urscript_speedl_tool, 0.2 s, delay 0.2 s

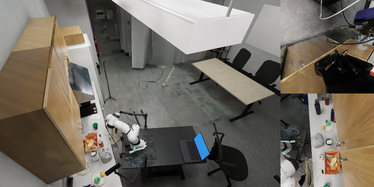R -412 2127 1349, -5 77 -64, 23 -61 -76, 0. Camera 2001, 0 67 74, 100 0 0

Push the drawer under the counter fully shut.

speedl(in_tool([-0.100, 0.001, 0.061, 0.03, -0.46, -0.14]), a=5)
rq_move(255)
